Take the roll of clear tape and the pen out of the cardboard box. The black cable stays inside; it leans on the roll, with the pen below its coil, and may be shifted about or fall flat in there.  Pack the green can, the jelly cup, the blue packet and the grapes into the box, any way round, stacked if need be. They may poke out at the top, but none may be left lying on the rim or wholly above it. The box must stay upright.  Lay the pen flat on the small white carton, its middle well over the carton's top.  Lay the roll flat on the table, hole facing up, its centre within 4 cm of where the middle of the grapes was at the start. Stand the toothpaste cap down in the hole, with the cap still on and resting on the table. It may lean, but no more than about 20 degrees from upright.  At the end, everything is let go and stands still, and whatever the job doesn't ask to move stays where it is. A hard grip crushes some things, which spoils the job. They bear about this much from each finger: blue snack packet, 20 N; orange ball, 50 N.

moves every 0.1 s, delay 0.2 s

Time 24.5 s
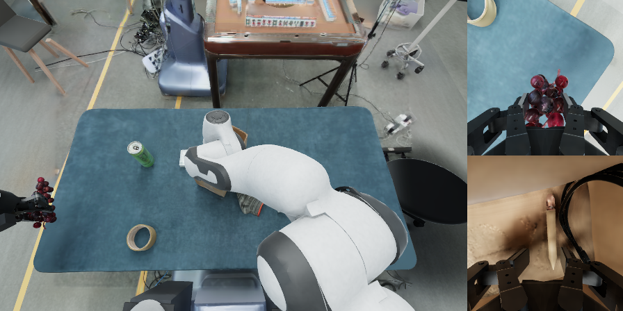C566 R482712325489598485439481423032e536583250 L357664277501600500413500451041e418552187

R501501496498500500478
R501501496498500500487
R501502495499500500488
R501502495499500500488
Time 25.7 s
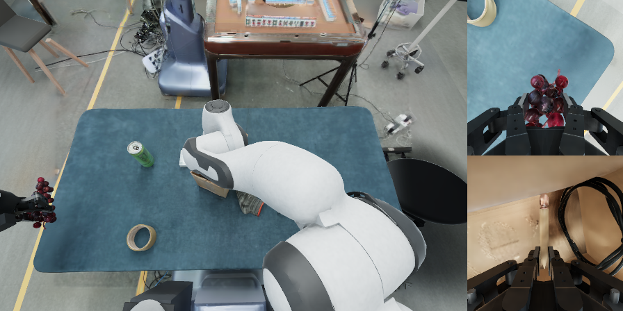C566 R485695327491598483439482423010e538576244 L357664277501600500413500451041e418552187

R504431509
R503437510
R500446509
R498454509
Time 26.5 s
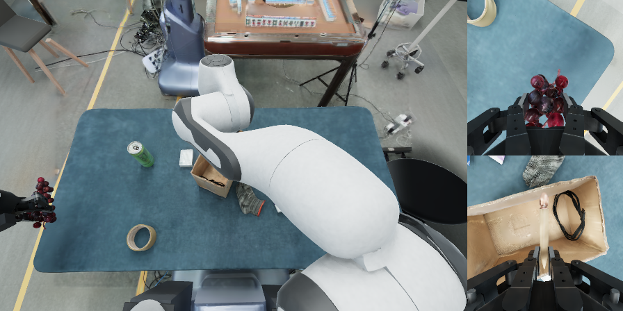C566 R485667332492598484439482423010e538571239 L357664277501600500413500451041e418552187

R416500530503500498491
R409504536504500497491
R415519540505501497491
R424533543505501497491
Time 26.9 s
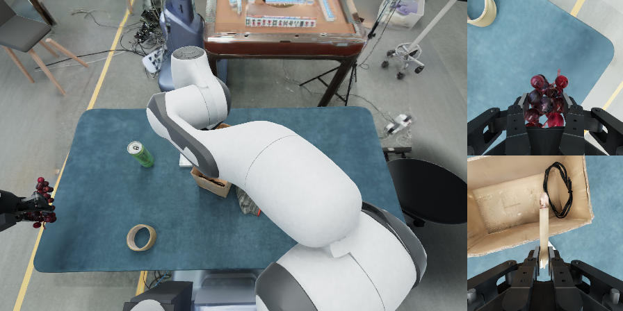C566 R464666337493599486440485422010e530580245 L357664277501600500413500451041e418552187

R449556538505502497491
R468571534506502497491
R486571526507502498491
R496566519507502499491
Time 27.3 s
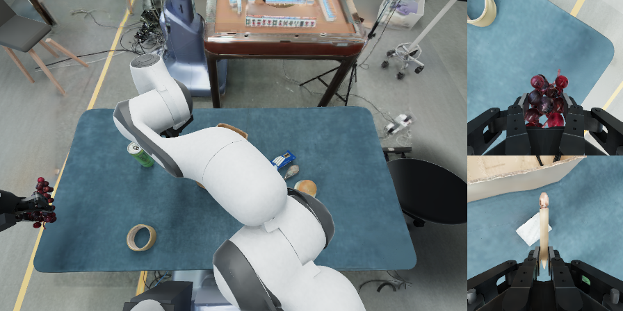C566 R446681343498599488439489421010e518599253 L357664277501600500413500451041e418552187

R501547512506501500491
R503531505506501501491
R502511504505501501491
R501499504505500501491
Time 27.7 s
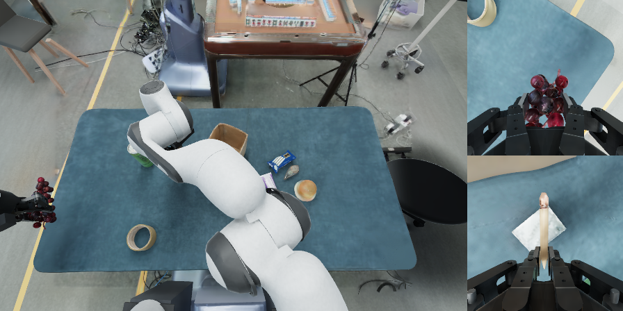C566 R446703344499600490439492422010e514610255 L357664277501600500413500451041e418552187

R501491505504500501491
R501488506504500500491
R502488506504500500491
R502489506504500500491
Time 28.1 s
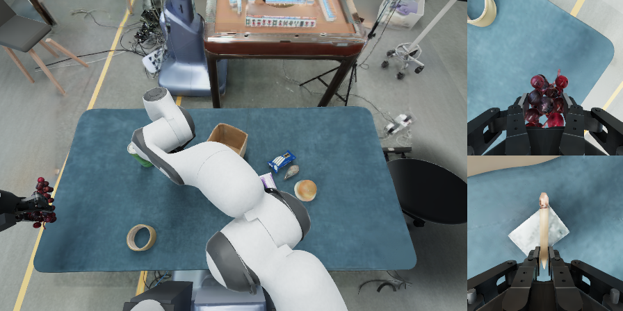C566 R446704344499600491439492421010e515610255 L357664277501600500413500451041e418552187

R502490504503501500491
R502494501
R501497500
hold
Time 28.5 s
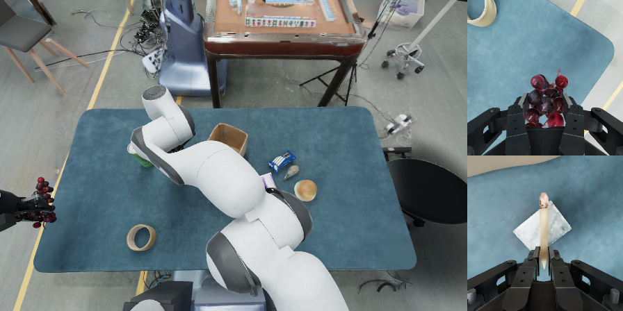C566 R446701346498600494438494421010e515609255 L357664277501600500413500451041e418552187

R500502500
R500503500
hold
hold
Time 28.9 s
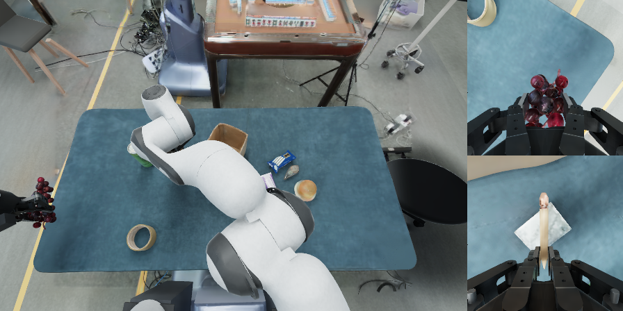C566 R446701345499600494438495422010e515608255 L356664277501600500413500451041e418552187

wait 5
R497506502
R495513504
R496518503
R496523502
R497519503
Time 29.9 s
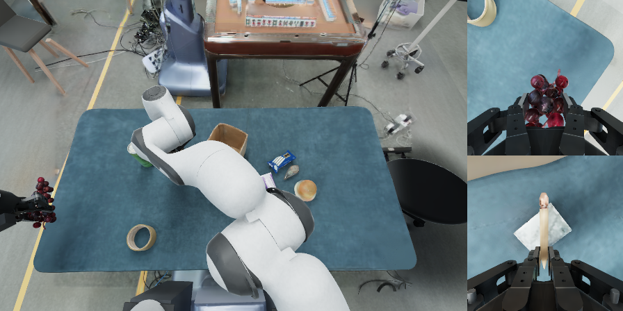C566 R446703345499600494438494422010e515609255 L356664277501600500413500451041e418552187

R497514503
R497508504
R497504504
R497503504501500501519
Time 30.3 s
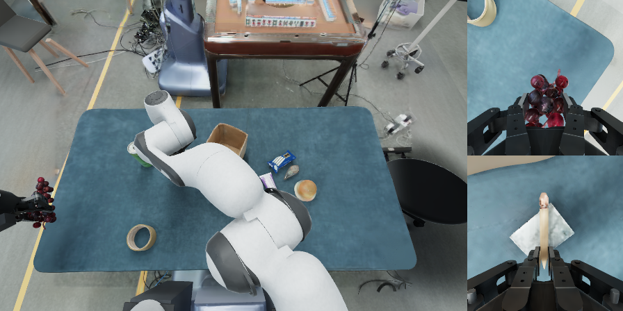C566 R446707345499600493438494422010e515610255 L356664277501600500413500451041e418552187

R497504504501500501519
R497504503501500500518
R498504502500500500508
R502490497
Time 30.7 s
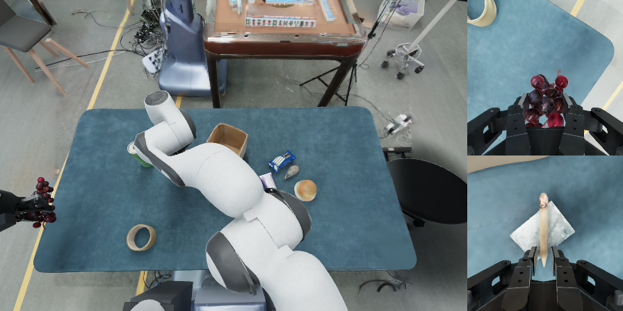C566 R446707345498600494438495422028e514610255 L356664277501600500413500451041e418552187

R506476492
R507449491500499500540
R509425488500498500540
R514409486499497499540
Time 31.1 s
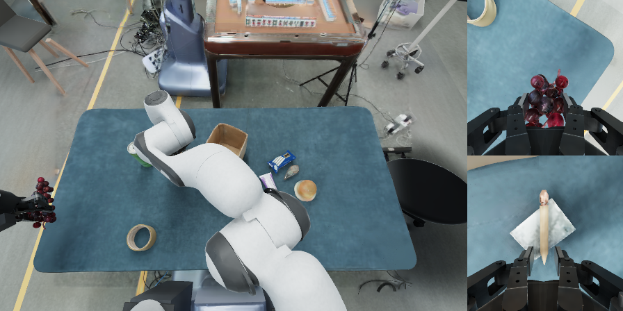C566 R445702347498600497438496421036e515607254 L356664277501600500413500451041e418552187

R520403483498496498540
R539419478497495498535
R556440475496494499526
R578467468495493499517
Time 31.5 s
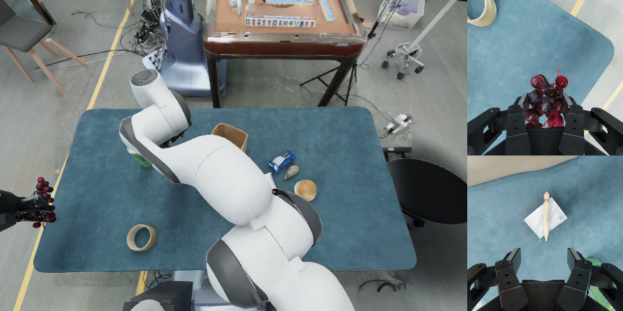C566 R446678348498600500439499421068e518597251 L356664277501600500413500451041e418552187

R592486461495493499507
R598496455495493500500
R599499449496494501500
R598498445497494502500
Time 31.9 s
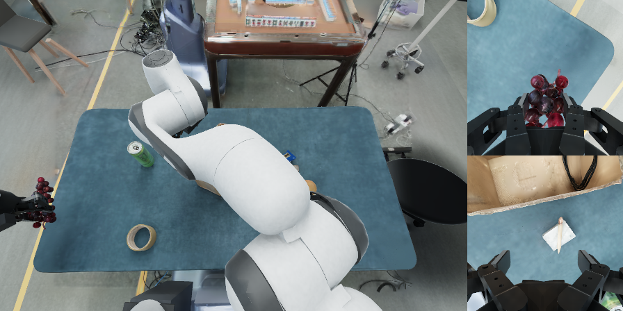C566 R471670345500600499442499418085e529580244 L356664277501600500413500451041e418552187

R596496443498494502500
R596494443499494502500
R595494443499494502500
R593495444500494502500
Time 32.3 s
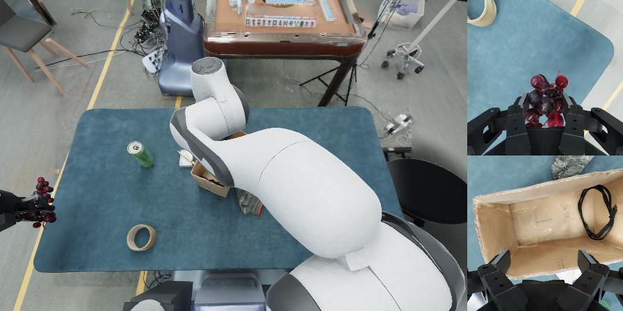C566 R495670338501600497445498417085e539568235 L356664277501600500413500451041e418552187

R592496445500494502500
R590497446500494502500
R588497447500494502500
R587497449501493503500
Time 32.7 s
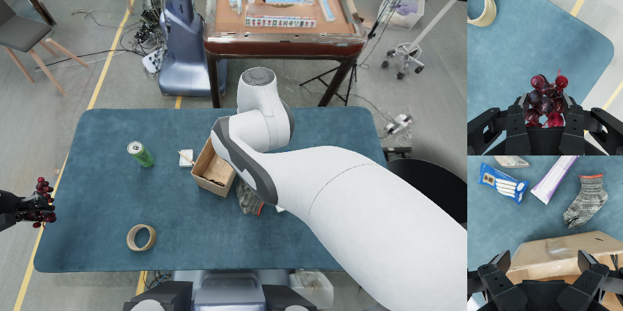C566 R523669328501600497448499415085e547559223 L356664277501600500413500451041e418552187

R585498450501493503500
R584498452501494503500
R583499454501494503500
R576510460501494503500
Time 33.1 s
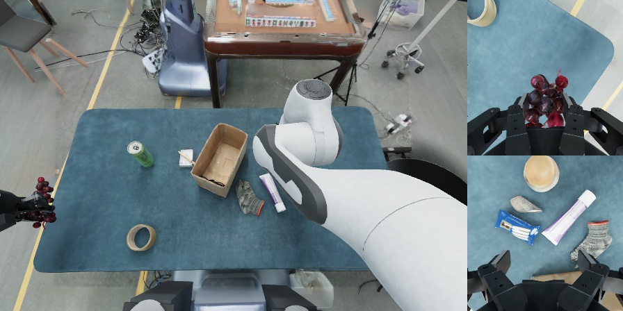C566 R555668318502600498451499413085e554555213 L356664277501600500413500451041e418552187

R569520466501493503500
R547546473501493503500
R528567478500493503500
R508578481500494503500
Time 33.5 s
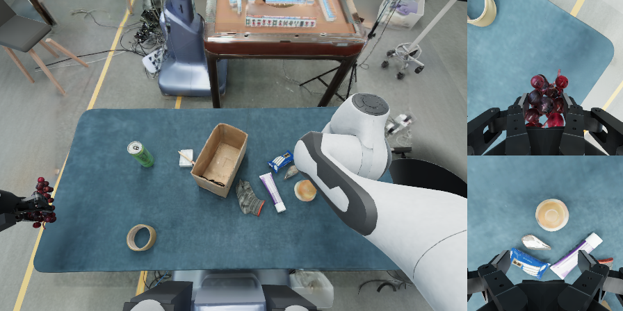C566 R576671313502600500454501411085e557554211 L356664277501600500413500451041e418552187

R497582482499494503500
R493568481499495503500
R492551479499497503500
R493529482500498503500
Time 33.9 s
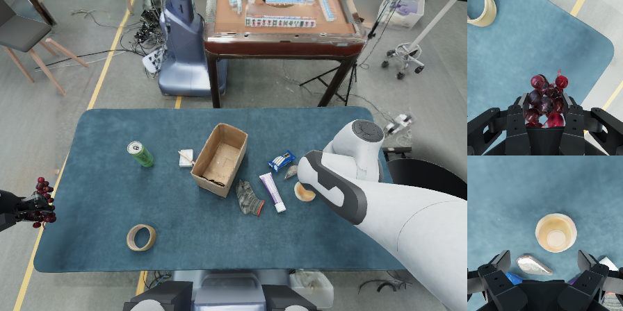C566 R579695309502600500458501409085e559558220 L356664277501600500413500451041e418552187

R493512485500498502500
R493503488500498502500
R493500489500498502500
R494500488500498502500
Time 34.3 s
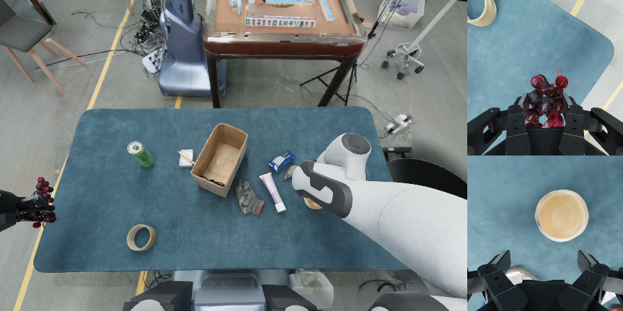C566 R579701308502600500458500409085e560560224 L356664277501600500413500451041e418552187

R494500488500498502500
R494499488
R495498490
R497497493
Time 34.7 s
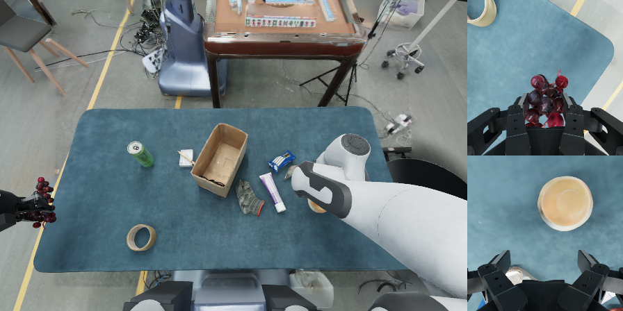C566 R578701307501600499459500409085e560559224 L356664277501600500413500451041e418552187

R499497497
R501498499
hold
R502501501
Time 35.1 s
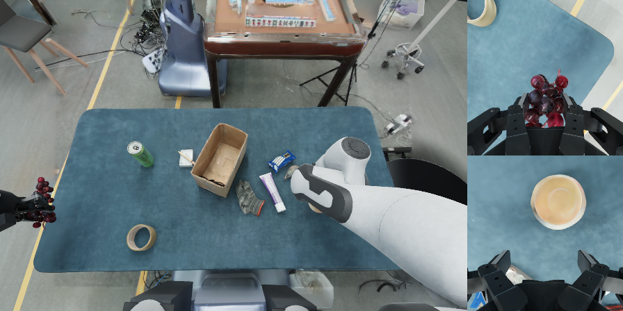C566 R577700305500600500460500408085e559559222 L356664277501600500413500451041e418552187

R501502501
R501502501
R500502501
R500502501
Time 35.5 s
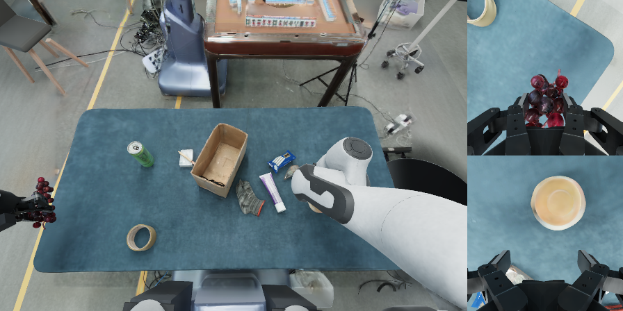C566 R577700305500600500460500408085e560558222 L356664277501600500413500451041e418552187

R500502501
R500502501
R500502501
R509503494
R517503488
R529504478
R537504470
R535502471
R528499473
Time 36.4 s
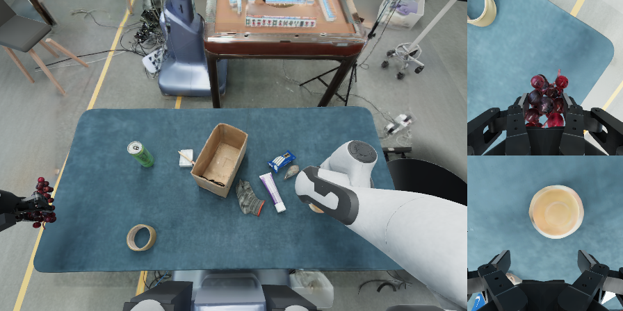C566 R585702300500600499460499408085e561558221 L356664277501600500413500451041e418552187

R515496483
R505494491
R500493496
R499493497
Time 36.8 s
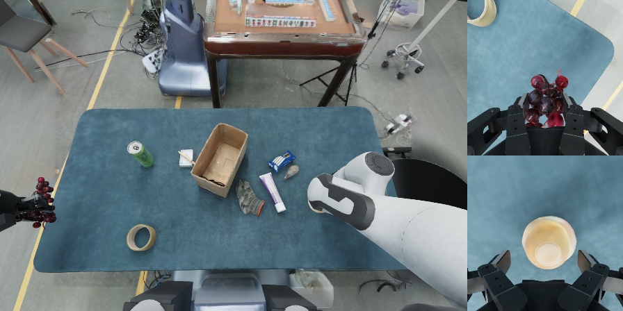C566 R591703295500600499460499409085e563558220 L356664277501600500413500451041e418552187

R499502500
R500511502
R500520501
R500528501
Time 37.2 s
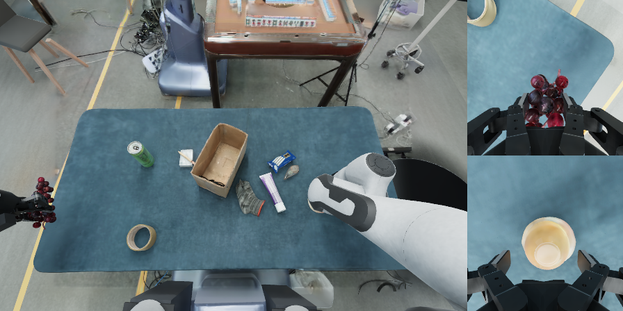C566 R591704295500600500460500408085e563558221 L356664277501600500413500451041e418552187

R499532499
R498532498
R498523499
R498515501
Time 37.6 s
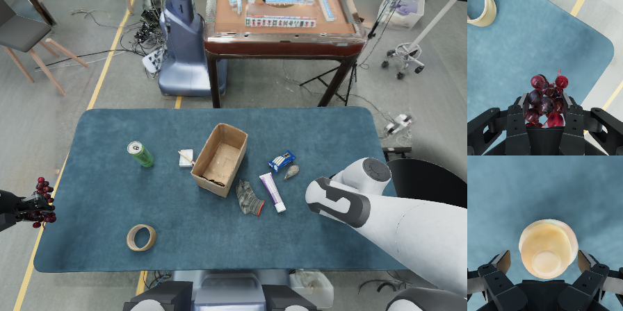C566 R591710294500600500460500409085e564560224 L356664277501600500413500451041e418552187

R499507503
R499503504
R499502504500500500477
R499503504500500500477
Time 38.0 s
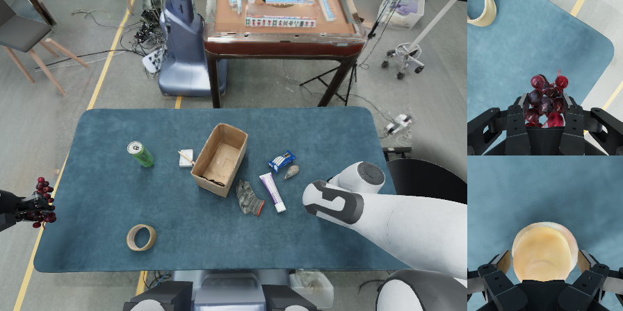C566 R590713293500600500460500408083e565562227 L356664277501600500413500451041e418552187

R499503504500500500481
R499503503500500500491
R498491500
R497480496
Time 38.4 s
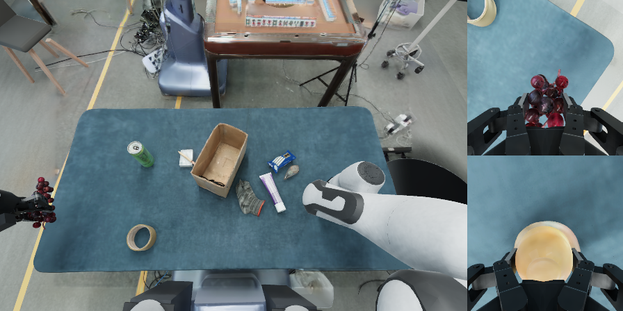C566 R590713294500600500460500409062e565562226 L356664277501600500413500451041e418552187

R489471499
R480464500
R460456504
R443452508
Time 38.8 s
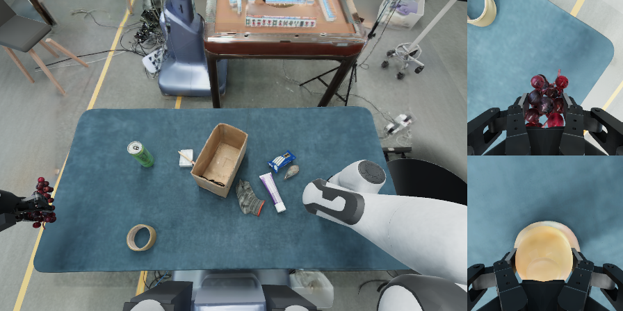C566 R589710295500600501461501408062e563560224 L356664277501600500413500451041e418552187

R429449511
R422447513
R423446514
R427447516498502498500
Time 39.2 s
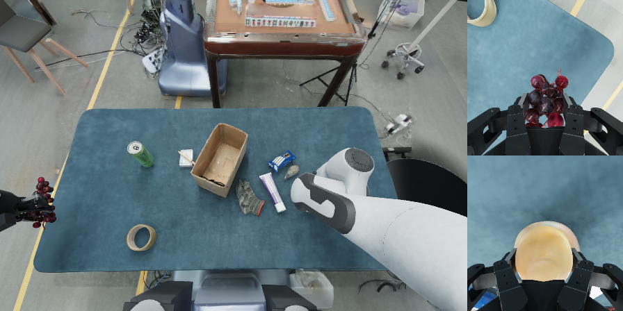C566 R569698301498600502462501408062e558556217 L356664277501600500413500451041e418552187

R431447517498502498500
R433449518498503497500
R433449519498503497500
R433450520498503497500
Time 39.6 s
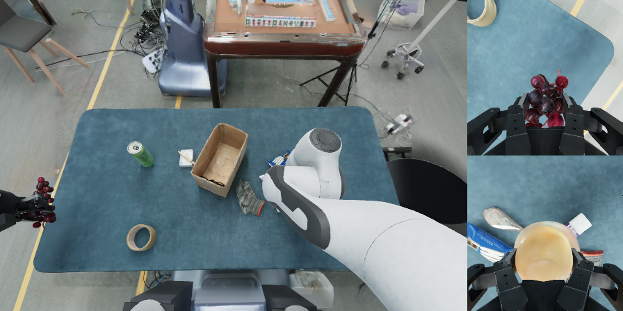C566 R544684308497600502463500407062e552554211 L356664277501600500413500451041e418552187

R433450521498503496500
R434451522498504496500
R434452524498504496500
R433455528497504496500
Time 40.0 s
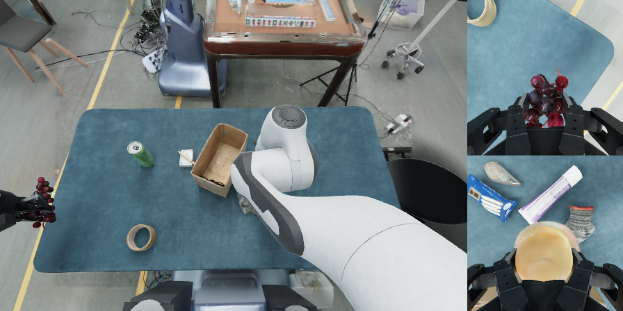C566 R521670314496600502463500407062e548554210 L356664277501600500413500451041e418552187

R436463531497504495500
R439471535497504495500
R452496533498504495500
R465518530498504495500
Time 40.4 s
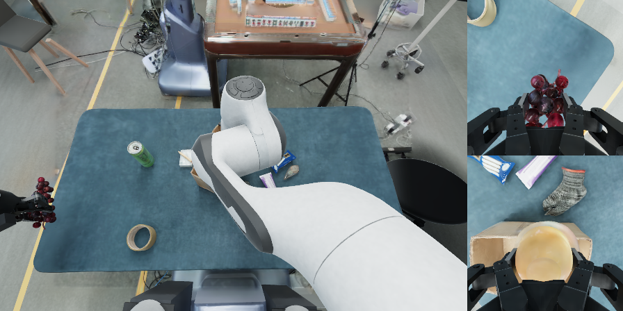C566 R496657322495600502463500407062e544557216 L356664277501600500413500451041e418552187

R485531519498504495500
R500534509498504495500
R507521507500504495500
R508507506501504496500
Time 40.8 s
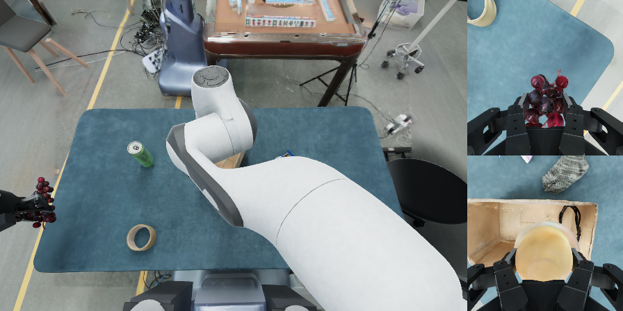C566 R488665325496600499463497407062e540561224 L356664277501600500413500451041e418552187

R508497506502504496500
R508492506503504496500
R508492506503504496500
R508493505502503496500
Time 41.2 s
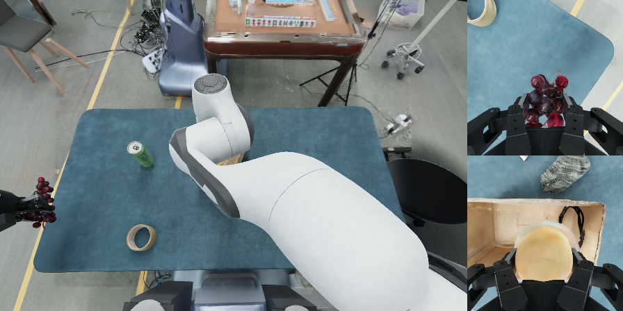C566 R488668326496600498463496407062e540562227 L356664277501600500413500451041e418552187

R507494504502503497500
R506495501501502498500
R505497499
R504498498
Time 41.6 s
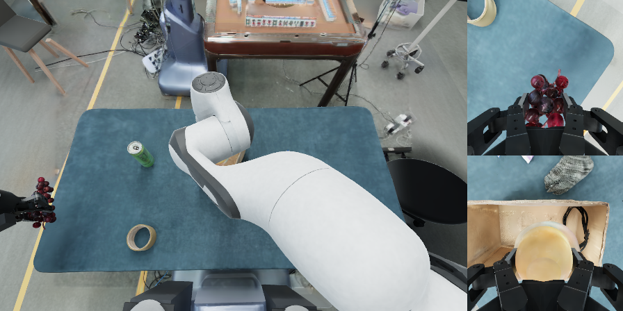C566 R489667327499600500460500408062e540562227 L356664277501600500413500451041e418552187

R503499498
R503500497
R502500497
R502500497
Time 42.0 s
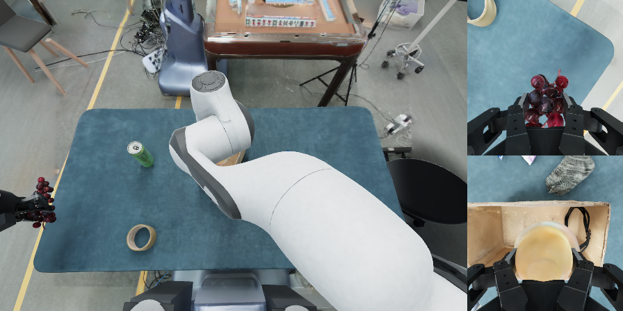C566 R489666328499600501460500408062e540562227 L356664277501600500413500451041e418552187

R501500497
R501500498
hold
hold
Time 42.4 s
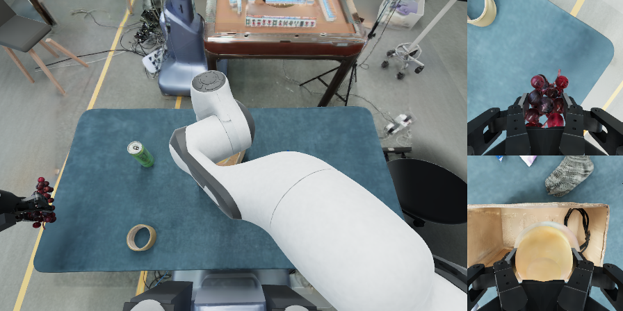C566 R490666327500600500460500409062e540562227 L356664277501600500413500451041e418552187

hold
R498514503
R496528507
R495547509
R493563511
R492574511
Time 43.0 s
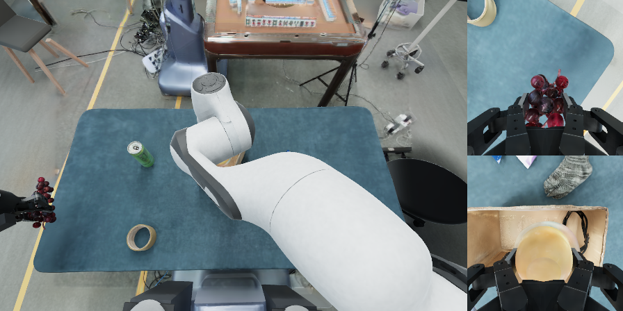C566 R490672326501600499460499408062e539564229 L356664277501600500413500451041e418552187

R492578509
R493574507
R494570505
R494556505
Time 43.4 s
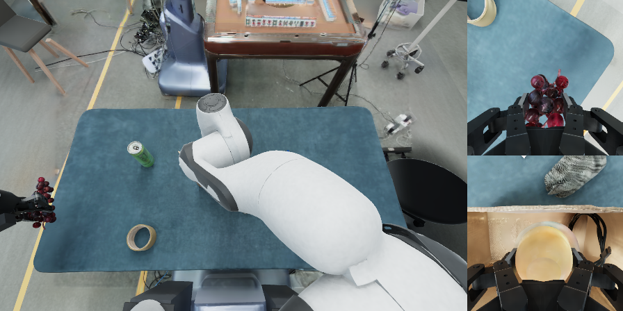C566 R490690326501600498461498408062e538568235 L356664277501600500413500451041e418552187

R495546504
R495535504503501501500
R496529503503501501500
R495521504503501501500
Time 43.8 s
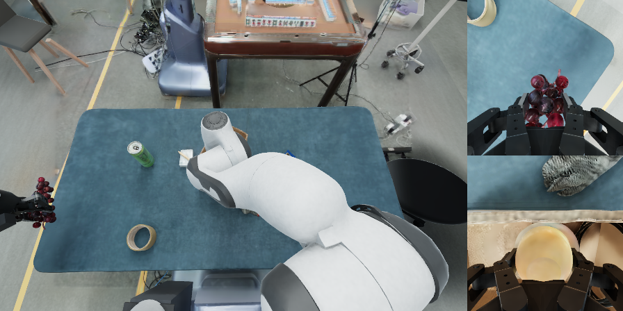C566 R491705325501600497461498408062e536574241 L356664277501600500413500451041e418552187

R495514505
R494510506503501501517 L513500504500503500490
R494508507503501501517 L526499509500505500490
R494507507502501501514 L551499517500509500490
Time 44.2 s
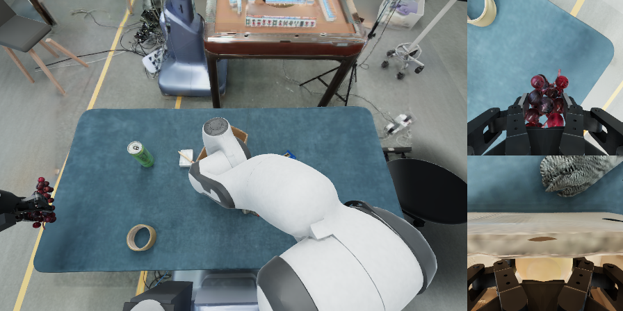C566 R491708324501600498461498408065e535575243 L357664277501600500413500451041e418552187

R495508506 L573499523500513499490
R498494500 L589498526501514499490
R502479494 L597497526501515499490
R504451492 L597496524501515499490
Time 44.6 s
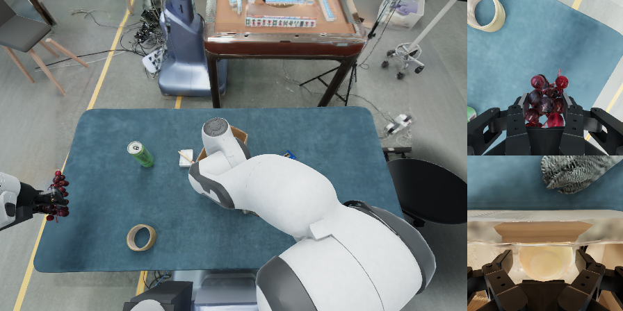C566 R490708325500600499460499408079e535574241 L376664285500600499406499465041e420551187

R505425490 L595495523501514499490
R505406489 L593495522501514499490
R503397488 L591496522501514499490
R503408490497495501500 L590496522501514499490
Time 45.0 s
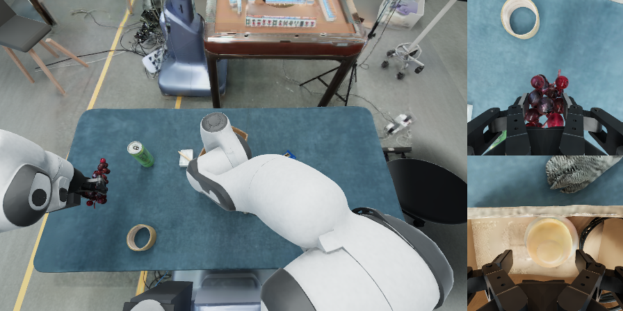C566 R491694327501600502460502408079e536570236 L401664294500600499402500480040e421551187

R504424494497490502500 L589497524501514499490
R524453500496485502500 L587498528500514500490
R543475505495481502500 L586498533500514500490
R568490509495478502500 L586499536500514500490
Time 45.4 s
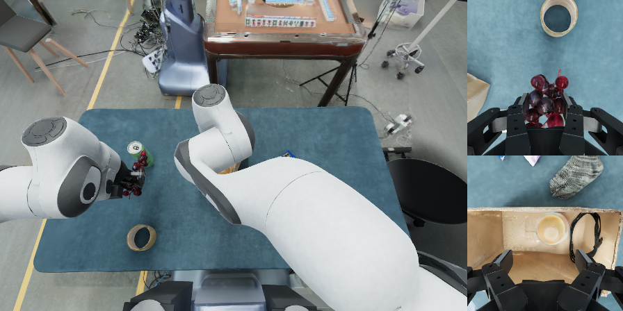C566 R494668328502600504467505406079e541562226 L432662300501600500400501500040e424551192

R583495510495475502500 L586500537500514501490
R591495508495474502500 L587501538500514501490
R592492505495473502500 L587501539500514501490
R589492505496472502500 L581500537500513500490
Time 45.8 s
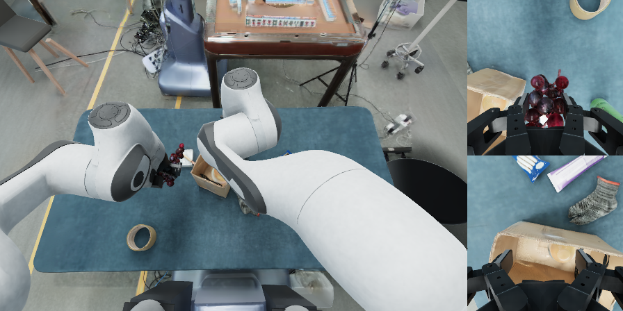C566 R515667334502600503485503401079e546560225 L455662308501600500401501515040e429551201

R586493507496471502500 L574500534499511500490
R575511509496469503500 L556499528499508501490
R566529512496467503500 L542499522498506501490
R541557511496467504500 L523498514498503501490
